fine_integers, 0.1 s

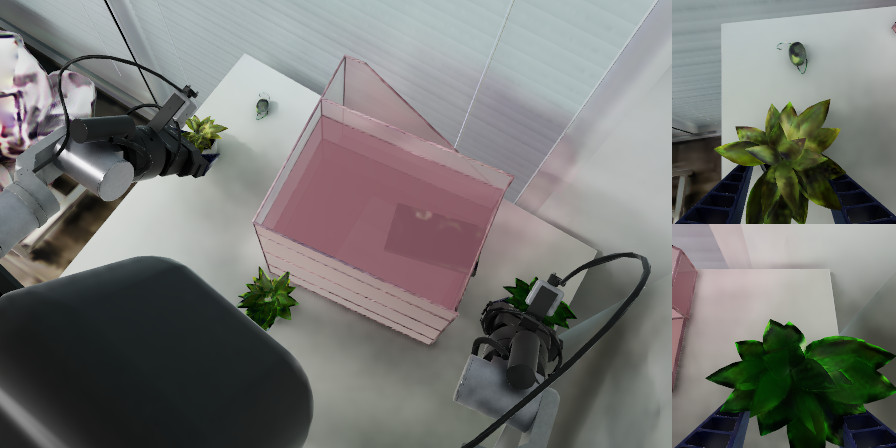R 509 -217 26, 71 10 -69, 15 -99 0, 63. L 395 418 27, 69 -3 -73, -3 -100 1, 64. Camera 123 -117 1068, 27 22 -94, 63 -78 0
50860,-21706,2560,-28326,-2068,-12039,6331,39491,41787,2661,29015,-393,11552,6355

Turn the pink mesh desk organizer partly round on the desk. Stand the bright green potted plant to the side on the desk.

48183,-22248,5068,-28336,-2052,-12088,6380,36995,42035,5384,29045,-404,11534,6406
